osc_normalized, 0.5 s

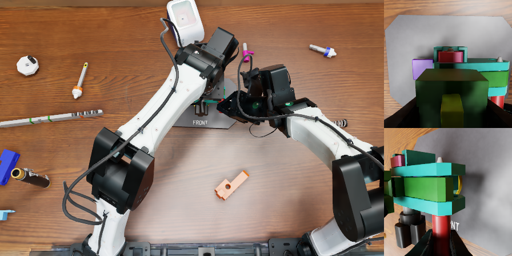R 372 -48 80, 29 67 -69, -4 -71 -71, 13. L 406 9 120, 25 -1 -97, -6 -100 0, 46. Camera 49 44 896, 31 -1 -95, -2 -100 0

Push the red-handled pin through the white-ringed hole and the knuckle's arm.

[-0.031, 0.015, -0.016, 0.013, 0.027, 0.032, 0.29, 0.016, 0.012, 0.016, 0.013, -0.013, 0.018, -0.35]
